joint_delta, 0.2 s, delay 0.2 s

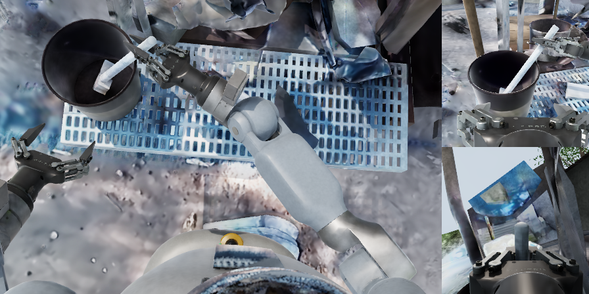R joints -43 84 -13 76 34 8 -27, 502 240 925, 44 88 16, 88 -39 -28, 19. L joints 108 -81 -74 -137 -13 34 44, 309 336 909, 80 -19 -57, -25 -97 -3, 103. Camera 115 27 1706, 23 2 -97, 8 -100 0

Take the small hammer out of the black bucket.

R510499487547468437547481
